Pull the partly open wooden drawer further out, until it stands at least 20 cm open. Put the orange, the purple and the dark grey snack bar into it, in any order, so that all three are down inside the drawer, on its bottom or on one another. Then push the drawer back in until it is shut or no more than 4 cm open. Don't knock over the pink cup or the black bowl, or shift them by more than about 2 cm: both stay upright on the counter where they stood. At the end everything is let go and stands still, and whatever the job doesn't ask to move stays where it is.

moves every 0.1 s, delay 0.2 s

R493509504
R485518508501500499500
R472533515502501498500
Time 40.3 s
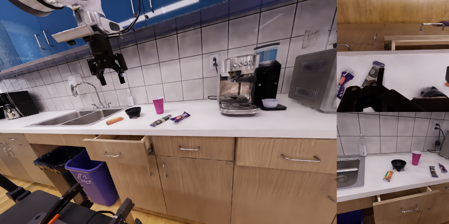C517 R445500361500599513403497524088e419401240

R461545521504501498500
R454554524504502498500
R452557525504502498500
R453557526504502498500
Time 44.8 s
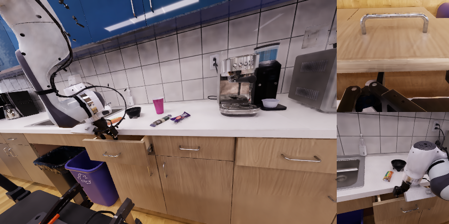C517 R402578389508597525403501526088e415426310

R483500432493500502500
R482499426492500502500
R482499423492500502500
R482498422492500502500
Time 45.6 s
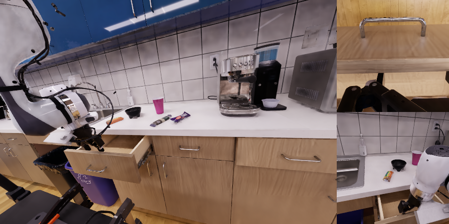C517 R395579363505599515403501526088e411419302

R490496445495500501500
R492496454496500501500
R497486471497500500500
R500476484
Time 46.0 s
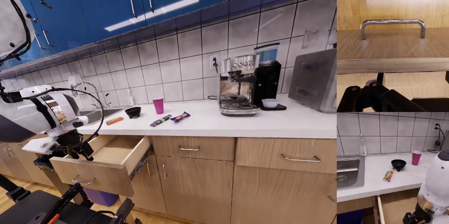C517 R391579348504599511403501526088e410416298

R503468494
R508464498
R511471497
R512480493498498498500
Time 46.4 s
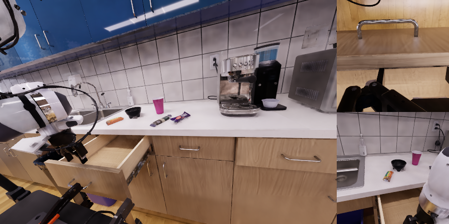C517 R388575346502600510404499527088e412414294

R511489490498498498500
R510494489498498498500
R509496490498499498500
R508496491498499498500
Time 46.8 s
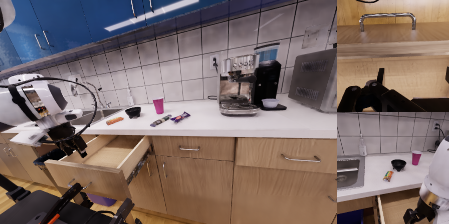C517 R389570347502599510404499527088e415410289

R507495493
R505495496
R503496498
R501498499
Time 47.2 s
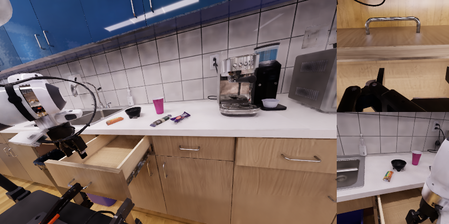C517 R391569345503600508404501526088e416409288

hold
R499502500
R499502501
R499502501
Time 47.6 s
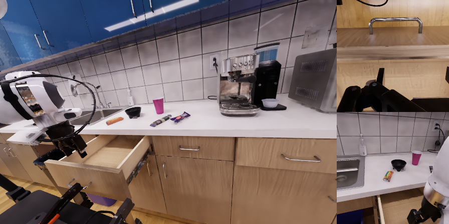C517 R391568344504600509403501526088e416409286

R499502501
R499502501
R499502501
R499502501
R499502501
R509496506499501501500
R519491510499503501500
R537480518499504501500
R551471524500506500500
R560463528500507500500
R563459528500507500500
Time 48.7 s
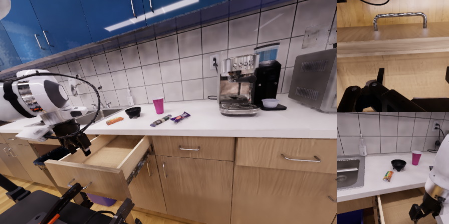C517 R397567347502600507404500530088e418408285

R563460528500507500500
R563463528500506500500
R563468529499507500500
R565473530499507500500
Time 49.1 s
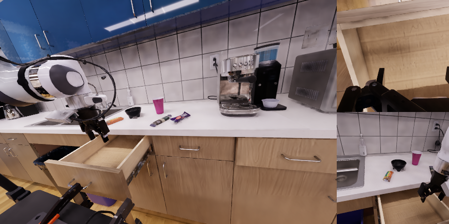C517 R414558355502600506407500537088e422405278

R567478531499508501500
R568483532499508501500
R568489534498508501500
R568494536498508501500
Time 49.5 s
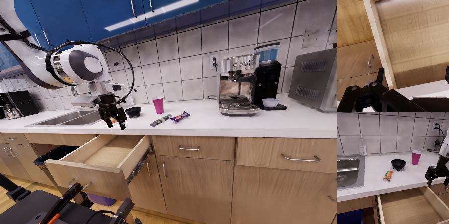C517 R433550363503600505410500544088e425404275

R568498537498508502500
R569500538498507502500
R570501539498507502500
R570501539498508502500
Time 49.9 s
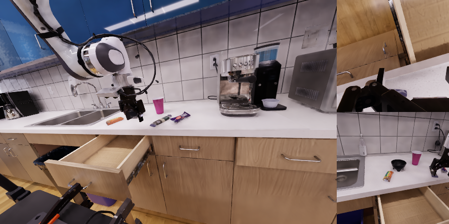C517 R453545371503600504415500552088e430406279

R571500540498508502500
R571500540498508501500
R572500540498508501500
R572500540498508501500
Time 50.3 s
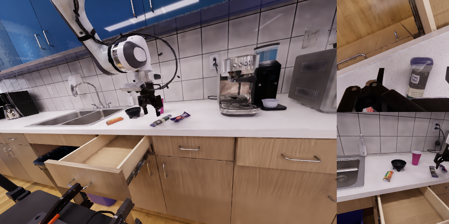C517 R476544381502600503420500560088e439412288

R572501540498508501500
R572501540498508501500
R561502536498506501500
R550502531498505501500
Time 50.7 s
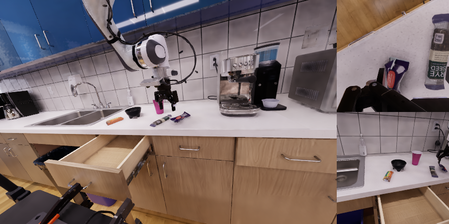C517 R496542390502600501426501567088e447419296

R532503523499503501500
R519503516
R510502510
R506501506
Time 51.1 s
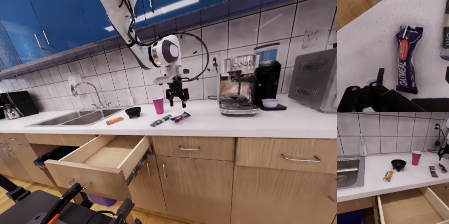C517 R509542396501600499429501571088e453427302

R505500504
R504500503
R503500501
R502501500
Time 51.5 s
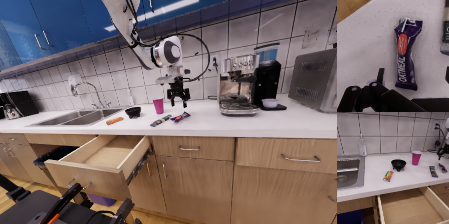C517 R511543398500600499430501571088e454429304

hold
hold
hold
hold
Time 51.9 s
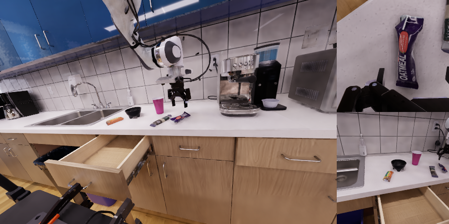C517 R511543399500600499430501571088e454430304

hold
R500509497500501500488
R500519495500501500488
R501531495500501500489
R501541495
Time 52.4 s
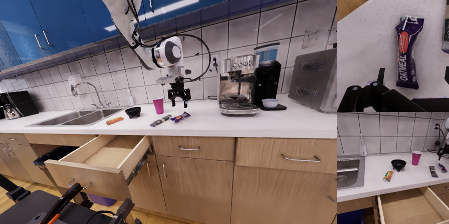C517 R511544398500600499430501571081e455430305

R501539498
R501534499
R500526500
R500519501
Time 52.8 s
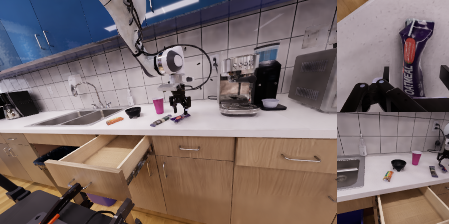C517 R512554397499600497430501572075e456434307

R500513501
R501510502
R501507502502501499460
R501505502502501499460
